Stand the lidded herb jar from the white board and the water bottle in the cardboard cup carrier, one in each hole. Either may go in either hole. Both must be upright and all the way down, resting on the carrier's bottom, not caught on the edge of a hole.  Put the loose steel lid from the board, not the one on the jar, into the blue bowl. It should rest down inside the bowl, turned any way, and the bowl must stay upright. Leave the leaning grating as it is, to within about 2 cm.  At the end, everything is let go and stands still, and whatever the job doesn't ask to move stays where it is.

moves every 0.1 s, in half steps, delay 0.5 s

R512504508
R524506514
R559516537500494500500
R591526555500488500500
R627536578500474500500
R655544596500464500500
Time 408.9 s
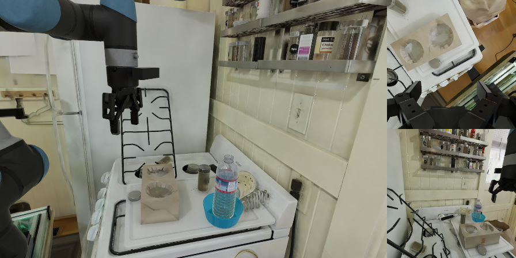C517 R459545384500600501477501403085

R670552606500454500500
R680558613498448500500
R682568615498446500500
R682578615498444502500
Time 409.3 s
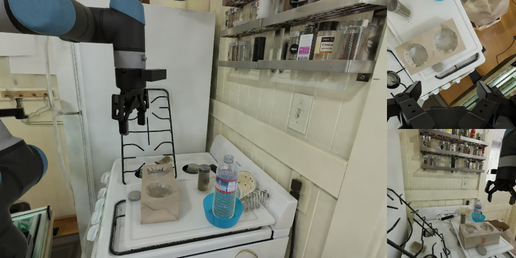C517 R469548389500600501482501402085

R670596608498450502500
R659612600500458502500
R625622580500470500500
R595624561500482500500
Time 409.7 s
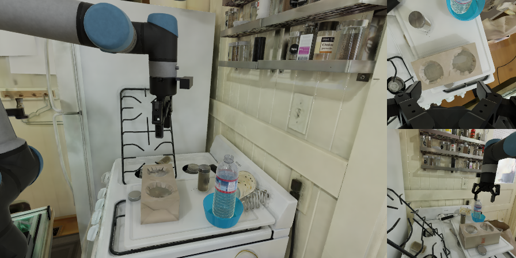C517 R488553400500600501499501400085

R561606541500490500500
R536586525
R518558514
R508538508
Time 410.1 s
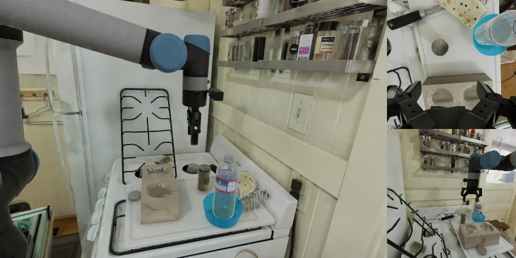C517 R508564413500600500518500402085

R502524504
R498514502
R496510502
R496508500
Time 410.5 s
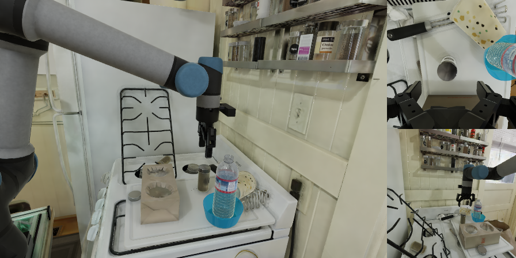C517 R516575418500600500522500403085

R496506500
R498506500
hold
hold
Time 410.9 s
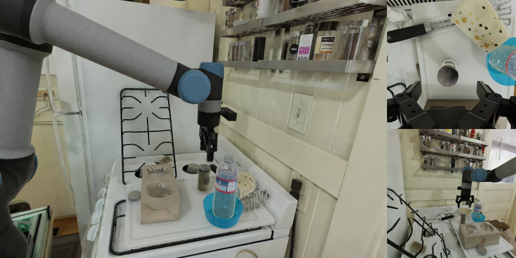C517 R516577418500600500522500403085

hold
hold
hold
R500514502500500500481
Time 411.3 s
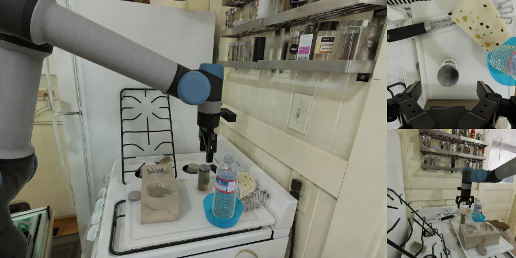C517 R516578418500600500523500403085

R498530504500500500481
R498556504500500500481
R498576504
R498574502500500500490
R498566502
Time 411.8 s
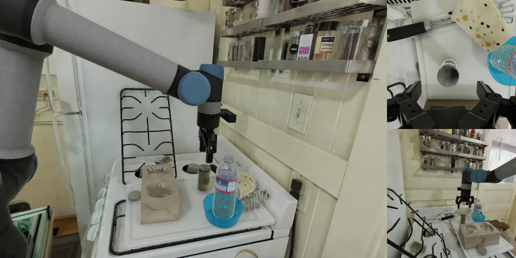C517 R516579418500600500523500403085

R498544500
R500528500
R500514500
R500508500
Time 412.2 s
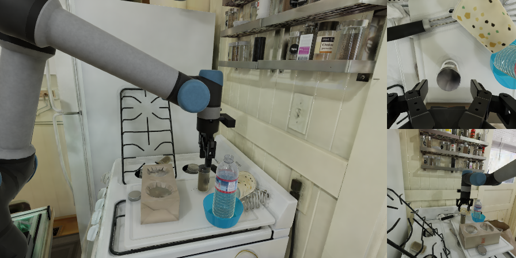C517 R516585418500600500523500403066

R500502500500500500460
R500500500500500500460
R500498500500500500460
hold
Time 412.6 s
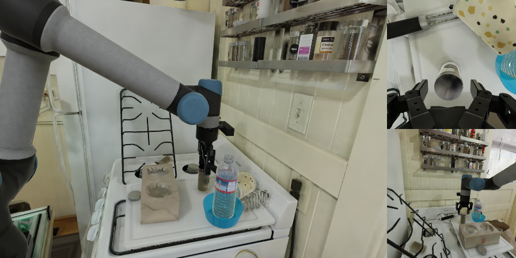C517 R515590419500600500523500403066

R500498500500500500460
R500498500500500500460
R500498500500500500460
R500498500500500500460
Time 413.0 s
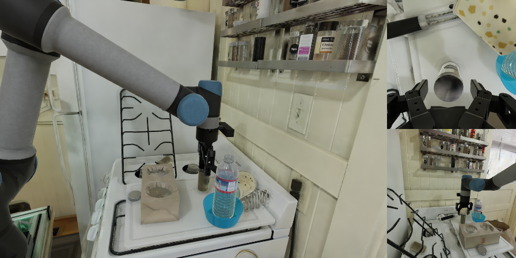C517 R515591419500600500523500403057

R500482500500500500460
R500466500
R498420500
R496376500
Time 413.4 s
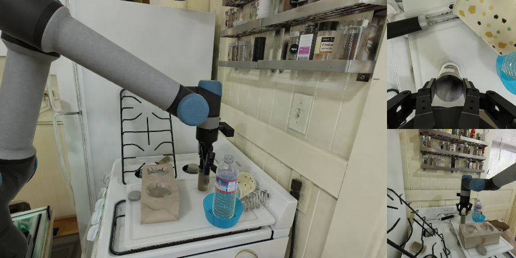C517 R515591419500600500523500403041

R474346498
R450330495
R406348489
R366370484
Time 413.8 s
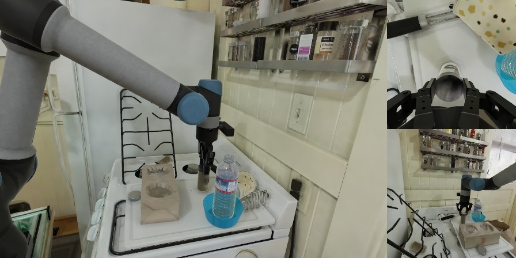C517 R515589418499600500523500403041

R330410478
R304444475
R312482475
R326508477
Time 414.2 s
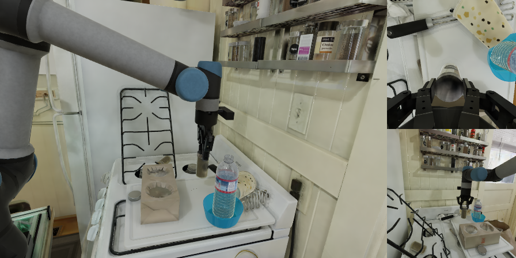C517 R511572418499600500523500403041

R372526482
R412534489
R448528493
R474520496
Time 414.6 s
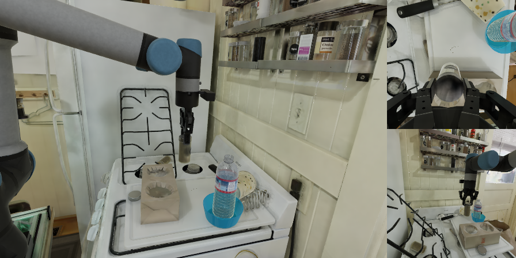C517 R491561416499600500523500403041

R488510498
R494504500
hold
hold
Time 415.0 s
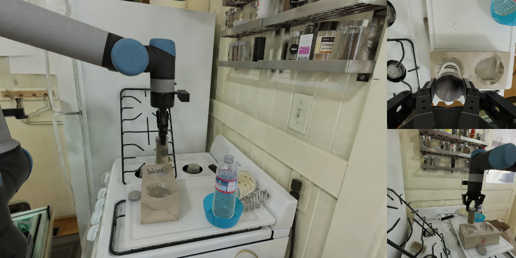C517 R476564414499600500523500403041

hold
hold
hold
hold
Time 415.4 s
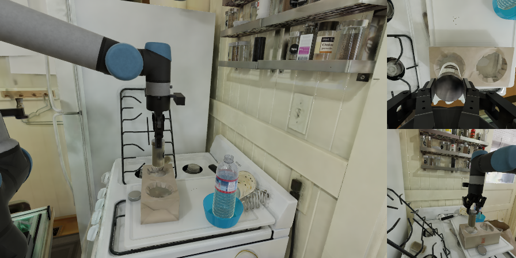C517 R475566413499600500523500403041

R502514500
R502528500
R500560500
R500586500
R500608500
R500618500
R500608500
R500594500
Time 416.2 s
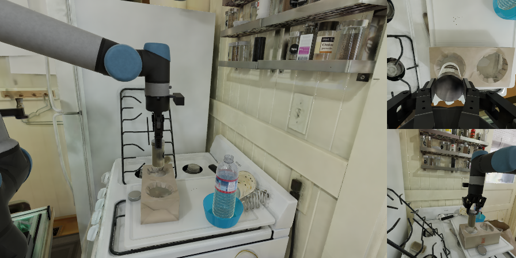C517 R475567414500600500523500403041

R498574500
R498556500
R498538500
R500524498
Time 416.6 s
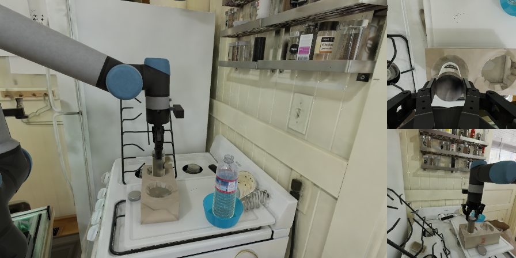C517 R475580414500600500523500403041

R500514498
R500508498
R500506500
R500506500
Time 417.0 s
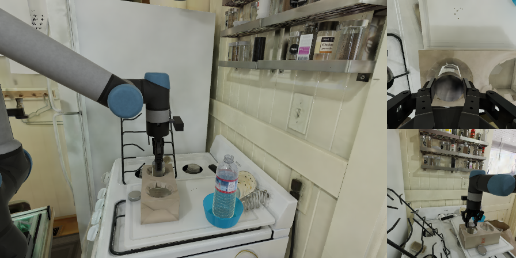C517 R475588414500600500523500403041

R500504500
hold
hold
hold
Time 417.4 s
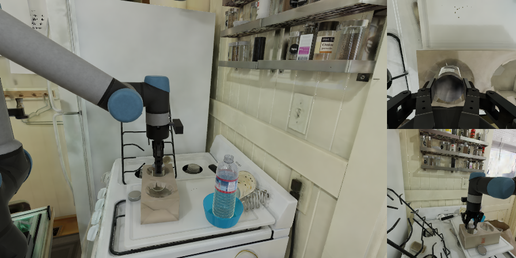C517 R475589414500600500523500403041

R500500500500500500521
R500498500500500500521
R500498500500500500521
R500498500500500500521
R500484500500500500521
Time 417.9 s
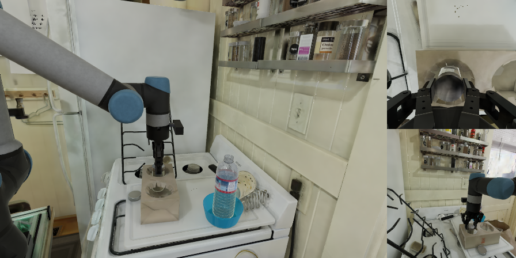C517 R475590414500600500523500403041

R500468500500500500506
R512426494
R522390490
R556366473
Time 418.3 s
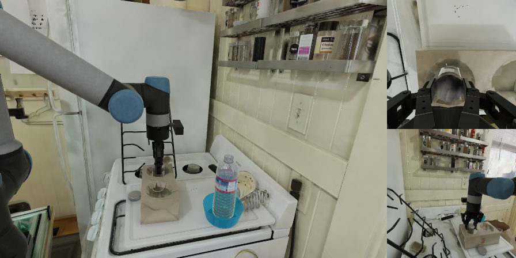C517 R475590414500600500523500403056

R587354457
R623356438
R647360424
R669372414
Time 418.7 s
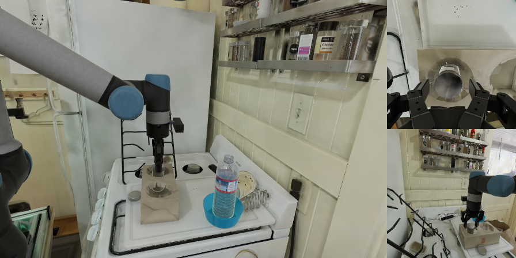C517 R475585413499600500523500403062

R681382407
R689406403
R693426401
R677454409
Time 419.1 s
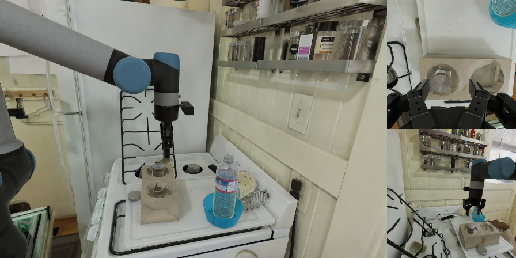C517 R486568408499600500523500403062

R661474416
R625490434
R595498449
R560500467
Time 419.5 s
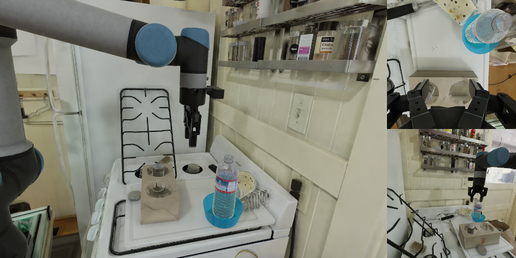C517 R508555398500600500523500403062

R536500481
R520500488
R510500494
R506500496
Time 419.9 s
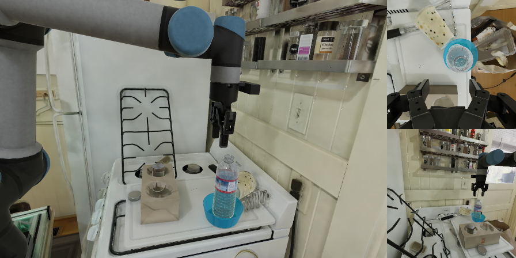C517 R527552388500600500523500403062

hold
hold
hold
R496500502
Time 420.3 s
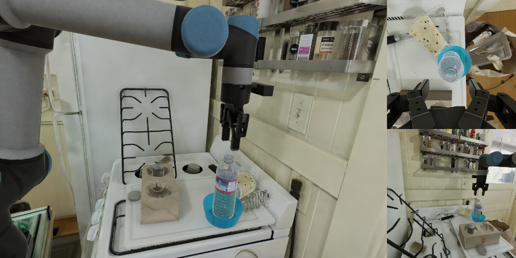C517 R530552386500600500523500403062

R496500502
R496500502
hold
hold
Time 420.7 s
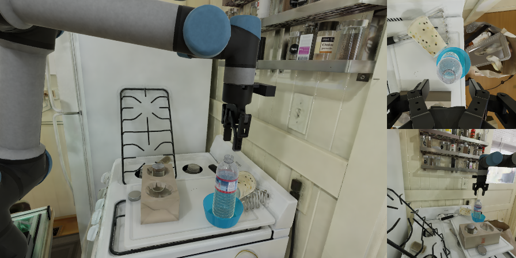C517 R530552386499600500523500403062

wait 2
R500514502500498498488
R498530502500498498488
R498552500500498500488
R498570500
R498566500500500500495
R500562500
R500544500
R500530500
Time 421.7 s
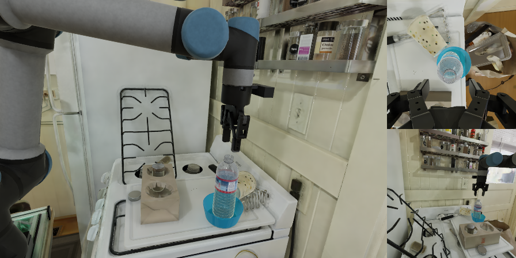C517 R530554386500600500523500403055

R502518500
R502512500
R502508500500500502460
R502504500500500502460
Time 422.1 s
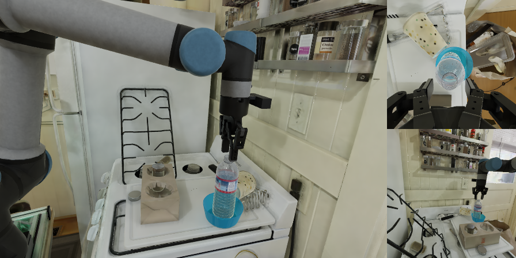C517 R530561386500600500523500403050

R500504500500500502460
R500502500
R500500500500500500460
R502498500500500500474
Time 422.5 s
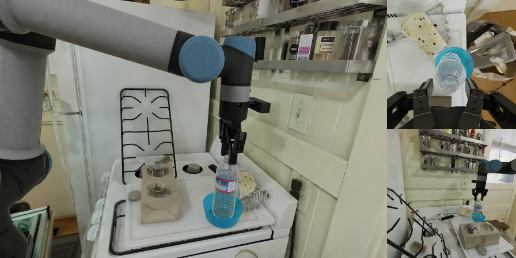C517 R530563386501600500523500403050

R502498500500500500474
R502498500500500500475
R500486500
R500472500
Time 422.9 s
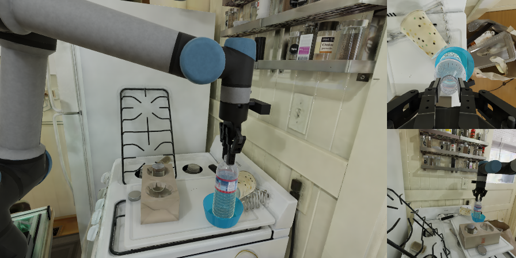C517 R530563386500600500523500403026

R500434500
R500398500
R496364500
R490344500
R466352500
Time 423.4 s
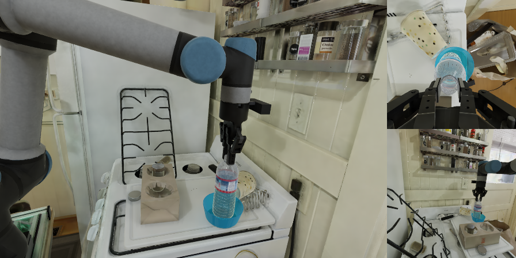C517 R530563386499600500523500403026

R446366499
R404400501
R370428502
R336454502
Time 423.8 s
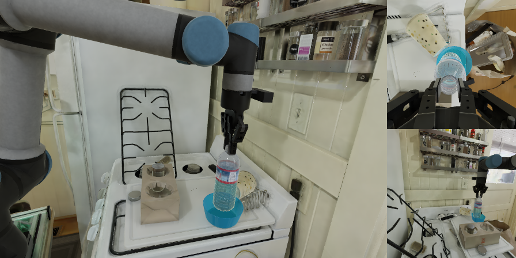C517 R530549386499600500523500403026

R310474501
R302488501
R300498501
R326512501
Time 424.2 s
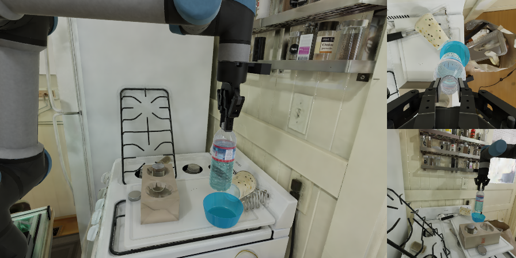C517 R523537386499600500523500403026

R350526502
R392534502
R428536501
R458528501
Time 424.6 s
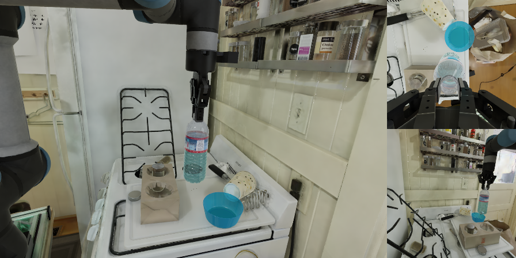C517 R501534386499600500523500403026

R478518500
R488510500
R494504500
R496502500
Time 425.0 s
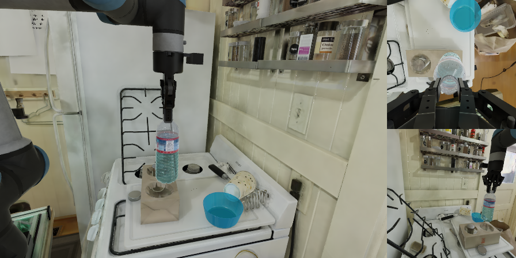C517 R484537386499600500523500403026

hold
hold
hold
hold
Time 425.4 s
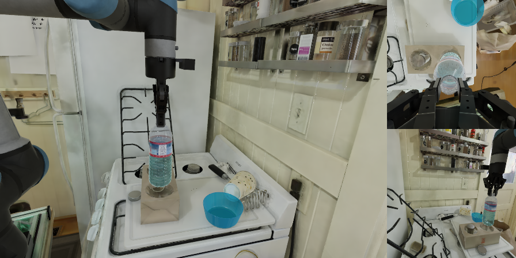C517 R482539386499600500523500403026

hold
hold
R502514500
R502528500
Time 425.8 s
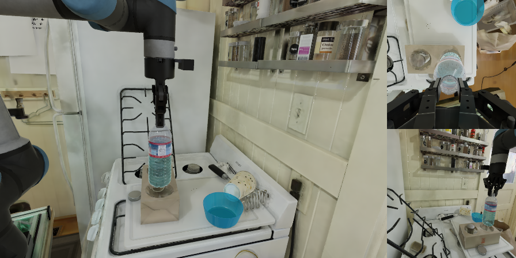C517 R481539386500600500523500403026

R502558500
R502586500
R502606498
R502618498
R500608498
R500594498
R500574498
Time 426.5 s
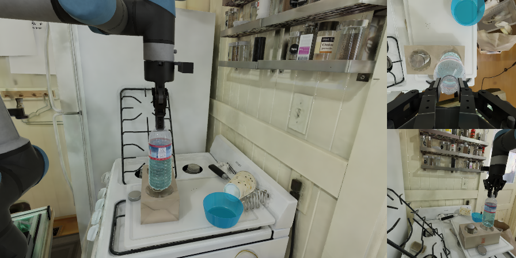C517 R481543387500600500523500403026

R500556500
R502536500
R502524500
R502514498
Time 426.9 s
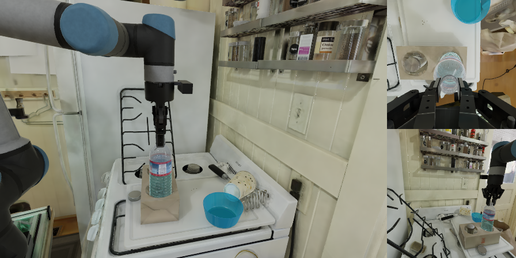C517 R481556387500600500523500403026

R500508498
R500504498
hold
hold
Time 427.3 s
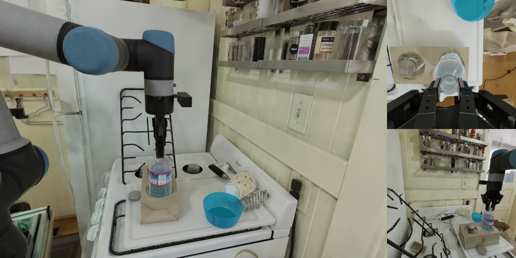C517 R481562387500600500523500403026

R502502500500498500531
R500502500500498500531
R500500500500500500531
R500500500500500500531
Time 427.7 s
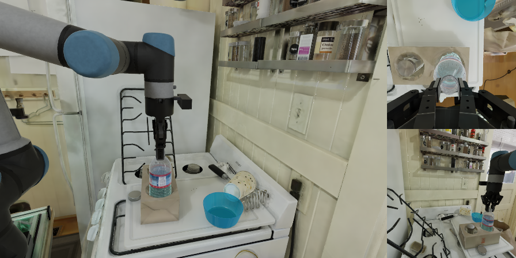C517 R481563387500600500523500403026

R500486500500500500528
R500472500500500500513
R494446502
R490422504500500496500
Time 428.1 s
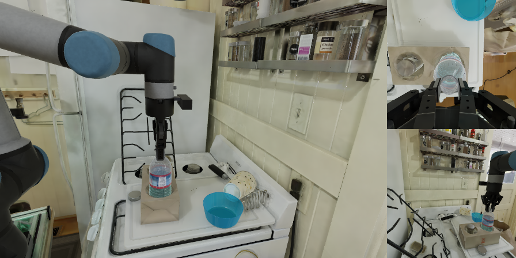C517 R481563386500600500524500403028

R464424511502500492500
R440432519502500488500
R396456532504500480516
R359476542506500474516
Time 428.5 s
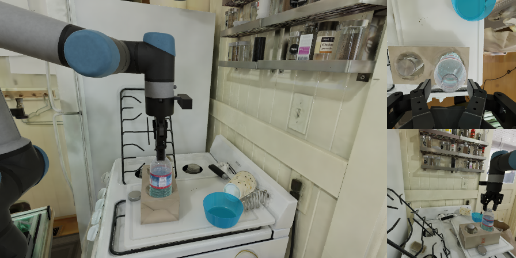C517 R481562386500600500524500403056

R339502550508500468516
R329520554508500466516
R351550552508500470507
R377574546506500474500
